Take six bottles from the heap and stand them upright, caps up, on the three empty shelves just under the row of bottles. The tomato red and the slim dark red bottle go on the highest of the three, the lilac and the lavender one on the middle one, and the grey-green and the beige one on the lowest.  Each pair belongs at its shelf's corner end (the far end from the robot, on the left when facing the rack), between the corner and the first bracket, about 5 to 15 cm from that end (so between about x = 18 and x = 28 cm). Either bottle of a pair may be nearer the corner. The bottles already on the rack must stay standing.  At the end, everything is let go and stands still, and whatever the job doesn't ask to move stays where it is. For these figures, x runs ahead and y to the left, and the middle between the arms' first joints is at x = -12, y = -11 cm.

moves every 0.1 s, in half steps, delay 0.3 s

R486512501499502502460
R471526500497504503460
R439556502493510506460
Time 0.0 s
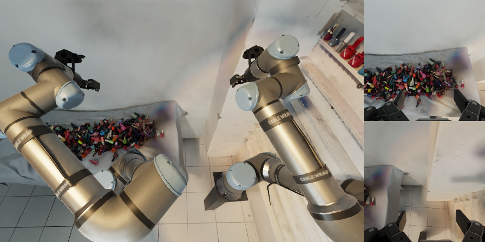C555 R572637398496590544600500509088 L391632384495588548600503504088

R413582504490516509490
R382608505486520511460
R362628505485524514460
R347640504483526516472
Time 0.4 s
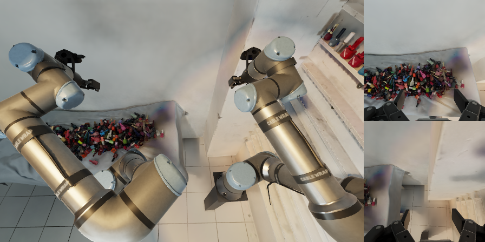C555 R568641398495590543600502507063 L391632384495588548600503504088

R341646504483528516474
R337650505481530517481
R335652503481530517494
R335652503481530517500
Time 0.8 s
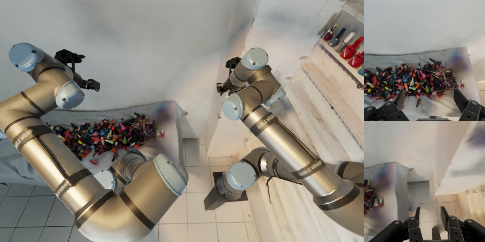C555 R551656399493593537600509496027 L391632384495588548600503504088

R333654504481528517500
R335654503481528517500
R335654503481528517500
R334654501481528517500
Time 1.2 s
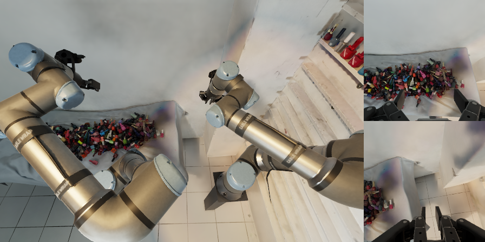C555 R531674400491595531597515483021 L391632384495588548600503504088

R334654501481530517500
R332654502481530517500
R333654504481530517500
R333654504481530517500
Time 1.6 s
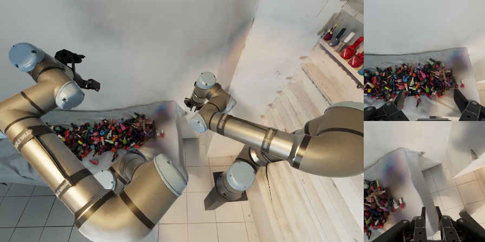C555 R511692401488596525593520470021 L391632384495588548600503504088

R333652504481528517500
R333652504481528517500
R333652504481528517500
R332652508481528517500
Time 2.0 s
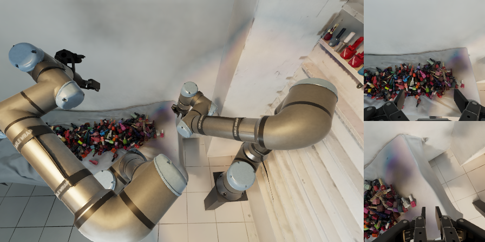C555 R491711401484597519587523457021 L391632384495588548600503504088

R332652512483526516500
R335648522485524514500
R335646532487520513500
R349632539490516510500
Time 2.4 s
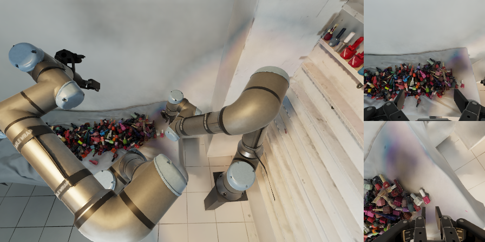C555 R471729402479597514580525446021 L391632384495588548600503504088

R362620542492512508500
R390598538495508505500
R413578532497506503500
R441552522
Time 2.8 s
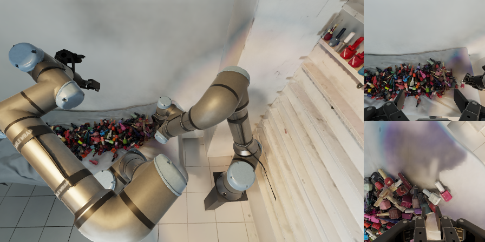C555 R452745406475596511574526438021 L391632384495588548600503504088

R464532512
R479516507
R488508503
R494504501
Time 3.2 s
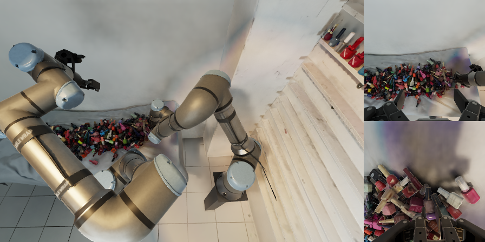C555 R443754409474596510572526436021 L391632384495588548600503504088

R496502501
hold
hold
hold
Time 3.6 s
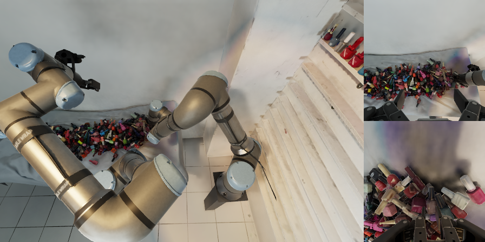C555 R441755410474596510572526436021 L391632384495588548600503504088

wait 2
R505504505
R510508510
R510508510
R514512515498498500500
R516514517
R513512513
R514512515
R516512517
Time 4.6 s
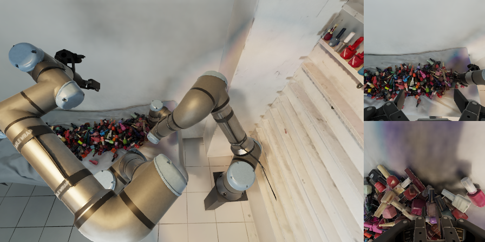C555 R442756411474596509572526436021 L391632384495588548600503504088

R513510513
R514512517500498500500
R514514517
R512510516
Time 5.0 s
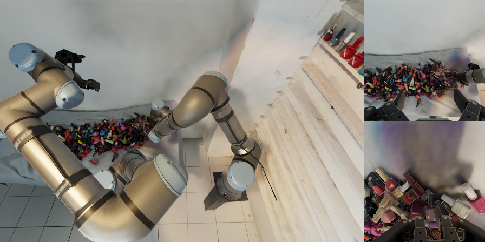C555 R444758413474596509573526436021 L391632384495588548600503504088

R514512515
R514514515500498500500
R512516516
R509518514
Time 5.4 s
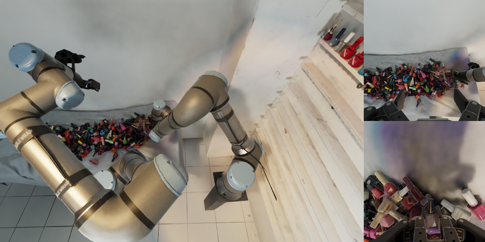C555 R445759414474596509573526437021 L391632384495588548600503504088

R505520513
R502520510
R500522508
R499522504
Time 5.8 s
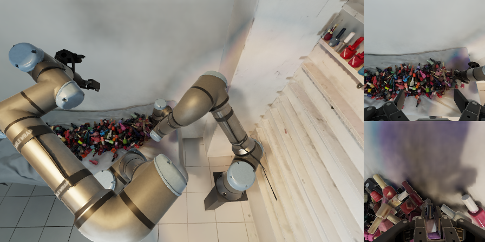C555 R446761416474596508574526437021 L391632384495588548600503504088

R497520505
R497518503
R499514502
R499512502
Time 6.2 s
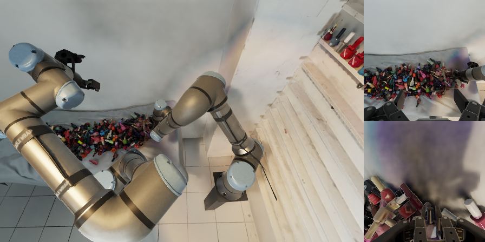C555 R446764417474596508574526437021 L391632384495588548600503504088

R499510502
R499506502
R500506502500498500479
R502504500500498500479
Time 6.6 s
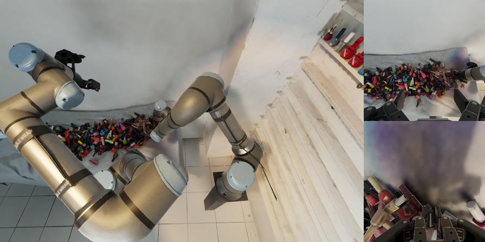C555 R446765417474596508574526437021 L391632384495588548600503504088

R502502500500498500479
hold
R502500501500500500488
R502500501500500500488
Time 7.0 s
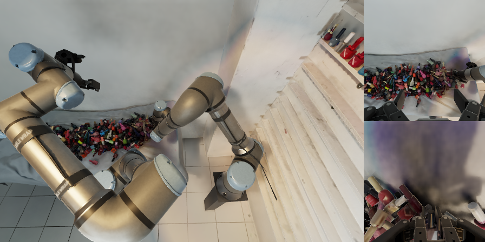C555 R446766417473596508574526438013 L391632384495588548600503504088

R502500501500502500489
hold
hold
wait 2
R500492500
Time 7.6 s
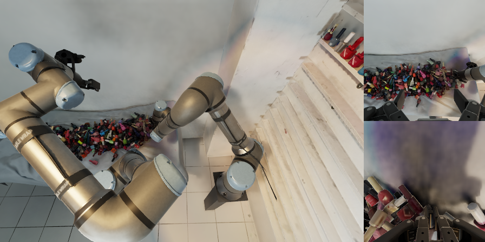C555 R446766417473596508574526438012 L391632384495588548600503504088

R498484500
R498482500
R498476499
R498472499
R498468499
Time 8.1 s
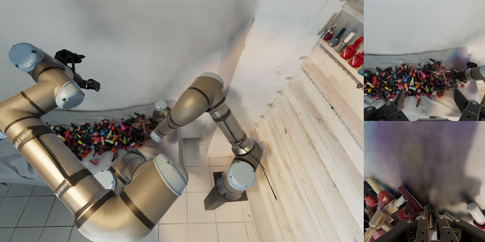C555 R446765417474596508574526437012 L391632384495588548600503504088

R498466499
R498466500
R498474499
R498480499
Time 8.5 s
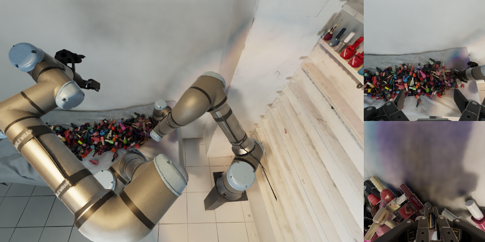C555 R446762417474596508573526437012 L391632384495588548600503504088

R498488499
R498492499
R496494501
R496496501
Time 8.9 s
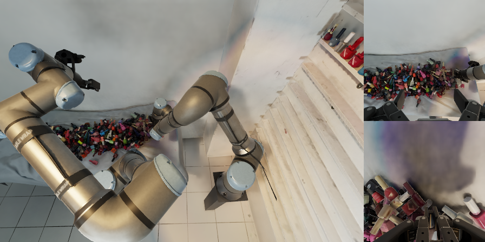C555 R446760417474596508573526437012 L391632384495588548600503504088

R496496501
R496496501
R496498501
R498498499
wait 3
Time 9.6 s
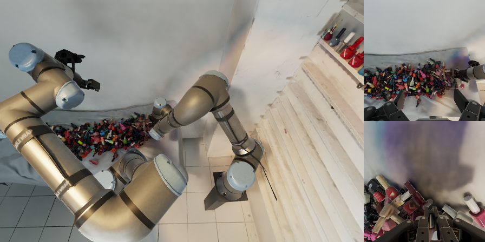C555 R446759417474596508574526437012 L391632384495588548600503504088

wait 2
R508486498
R513468495
R535436490501502496490
R554410484502504491490
R592392481504510481490
R622382478506516472490
R650380476508522463490
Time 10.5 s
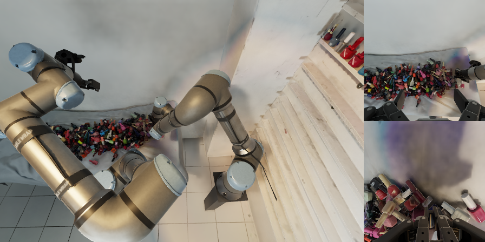C555 R448754416474596509574525437012 L391632384495588548600503504088

R668382473509524459490
R679384473510526455490
R684384472512528452490
R689386473512528452490
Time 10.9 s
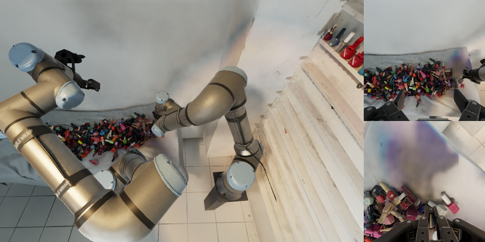C555 R462740414486598512572518433012 L391632384495588548600503504088

R691384472511530450490
R691384472511530450490
R691384472511530450490
R691384472511528450490
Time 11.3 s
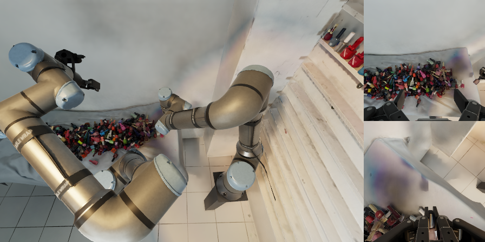C555 R484726410507598517566508425012 L391632384495588548600503504088

R689384473511528450490
R689382473511528450490
R691382472510528453490
R689382473512528452490
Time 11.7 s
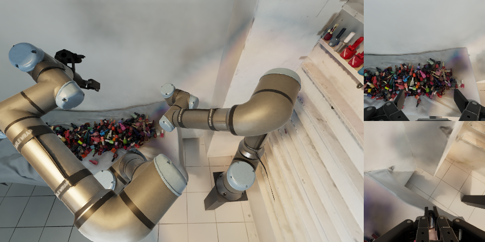C555 R507712407529594519557499418012 L391632384495588548600503504088

R689382473512528452490
R691386474511530450490
R691390474511530450490
R693394474511530450490
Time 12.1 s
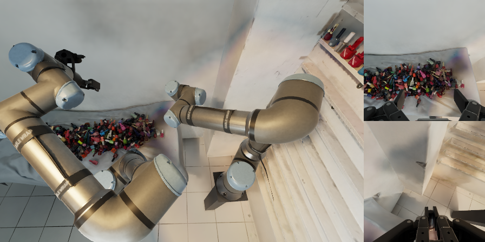C555 R529698404550585518546492412012 L391632384495588548600503504088

R695400475511530450490
R697406475511530450490
R700410476511530450490
R702418476511530448490
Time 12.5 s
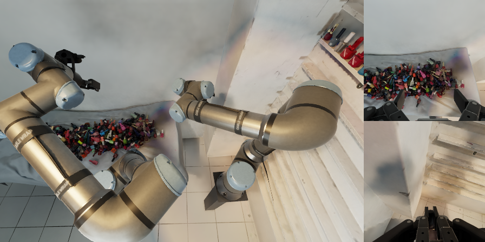C555 R552685400568572514532488406012 L391632384495588548600503504088

R704422476511530448490
R706430477511530448490
R708436477511530448490
R710442476511530448490
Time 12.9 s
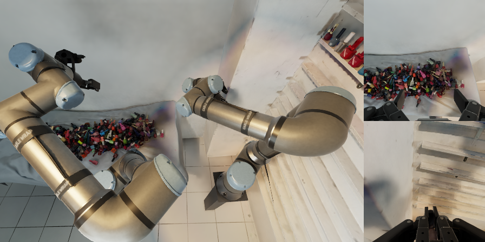C555 R576675398583555508517487402012 L391632384495588548600503504088

R712448476511530448490
R710452476509530449490
R710454476509530449490
R692458478508528453490
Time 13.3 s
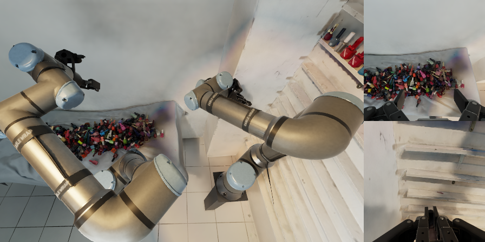C555 R601667395593536498502490400012 L391632384495588548600503504088

R674462482509526457490
R640470486506520466490
R610476489504516472490
R572484494502510483490
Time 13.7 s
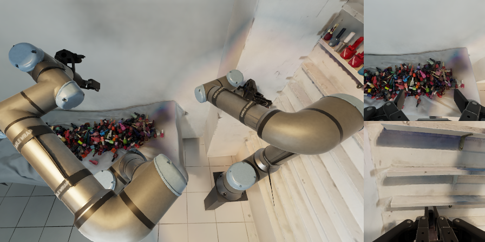C555 R625662392598517487488495401012 L391632384495588548600503504088

R545490498502506489490
R524494499501504494490
R513498501
R506500501
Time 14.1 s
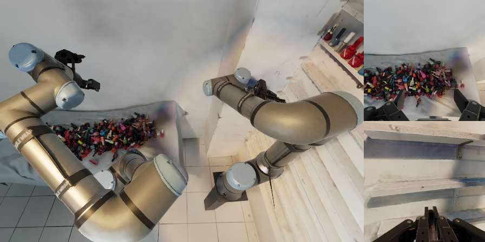C555 R638659391598507481482499402012 L391632384495588548600503504088

hold
hold
hold
hold
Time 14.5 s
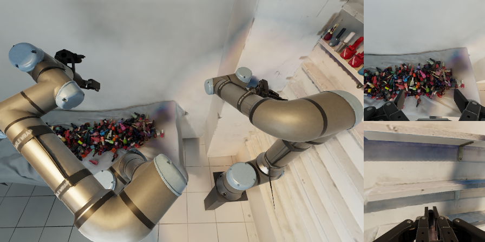C555 R639659391598505481481500402012 L391632384495588548600503504088

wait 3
R514500499
R528500496
R557502491
R581504485
R591506483
